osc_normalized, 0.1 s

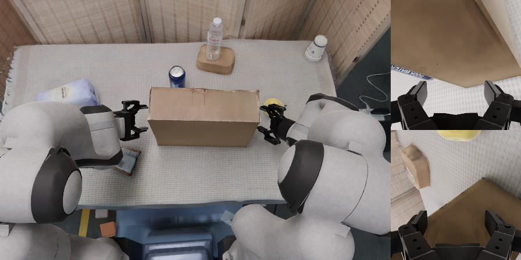R 463 -316 127, 65 51 -56, -67 3 -74, 70. L 473 111 123, 44 -64 -64, -80 4 -59, 70. Camera -17 -47 1121, 40 -2 -92, -2 -100 2

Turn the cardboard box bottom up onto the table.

[0.000, 0.000, 0.000, 0.000, 0.000, 0.000, -0.65, 0.000, 0.000, 0.000, 0.000, 0.000, 0.000, -0.64]
